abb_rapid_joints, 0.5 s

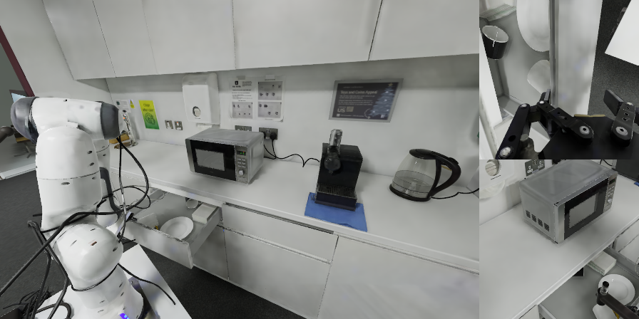R joints 15 14 56 -158 -105 143 61, 160 356 -102, 53 18 -83, -79 -25 -56, 87. Camera 43 -552 594, 66 63 -41, 68 -74 -4
MoveAbsJ [14.9,13.5,56.0,-157.5,-105.4,142.7,60.8], vmax, fine, tool0;
g_MoveTo 87.4;

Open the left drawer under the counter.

MoveAbsJ [17.8,12.6,58.5,-160.6,-102.8,140.6,64.8], vmax, fine, tool0;
g_MoveTo 87.2;
